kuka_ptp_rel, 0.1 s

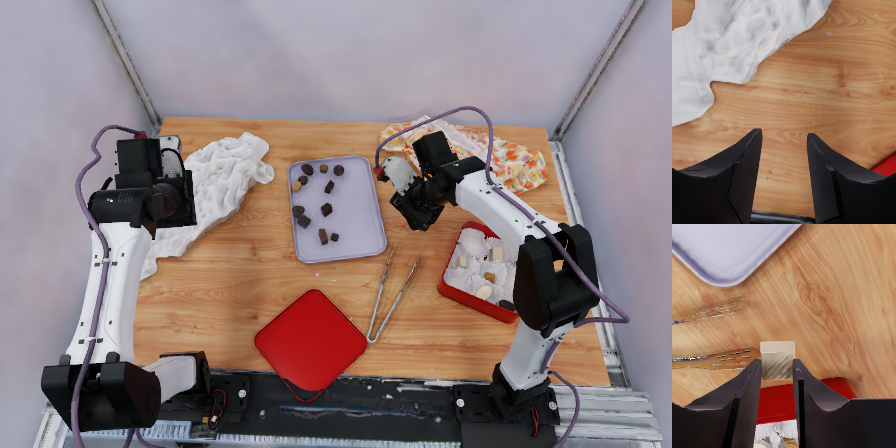R joints 23 104 82 -45 -12 -34, 365 -133 116, 28 35 -90, 86 -51 6, 23. L joints 5 68 71 -54 -1 -1, 288 335 239, 63 7 -77, 12 -99 0, 32. Camera -168 14 976, 51 3 -86, 4 -100 -1

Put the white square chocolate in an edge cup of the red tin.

R: PTP_REL {A1 -1.74, A2 -1.23, A3 -1.42, A4 -0.78, A5 -0.45, A6 -1.96}
R: GRIP(12.9)
L: GRIP(31.0)
